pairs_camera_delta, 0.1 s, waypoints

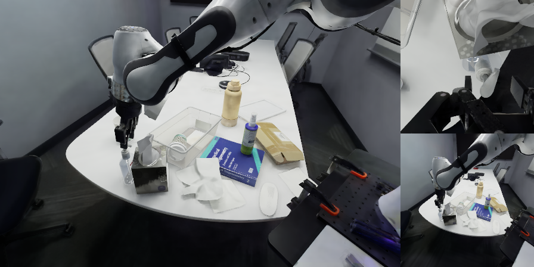R -244 24 654, -24 79 57, -8 57 -82, 52. Camera 597, 4 -81 -58

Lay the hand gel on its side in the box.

position x=-15 y=+27 z=+21 rotation rx=+0.8 ry=+0.1 rz=+0.6
